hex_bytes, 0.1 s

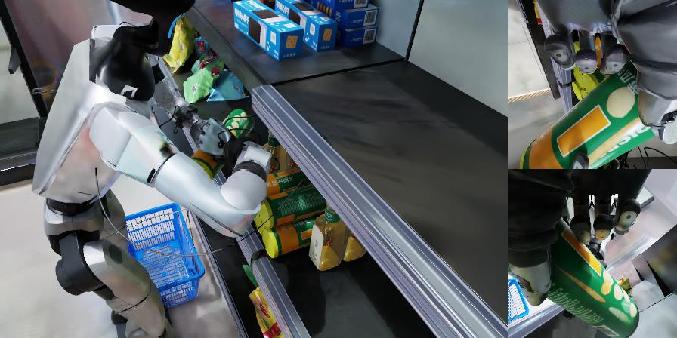R -79 511 706, 5 70 71, 86 33 -39, 61, tips -12 -56 142, -11 -143 140, 8 -81 91, 21 -85 88, 33 -90 77. L -80 530 764, 24 -48 -84, 60 75 -26, 62, tips -44 77 112, -36 161 108, -15 99 72, 1 101 74, 16 98 65. Camera 710, 0 63 78, 100 0 0

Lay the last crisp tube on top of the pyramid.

7FA80380380080080061E80080080080080080080080080080080080080080080083E7F8785800800800000800800800800800800800800800800800800800800800
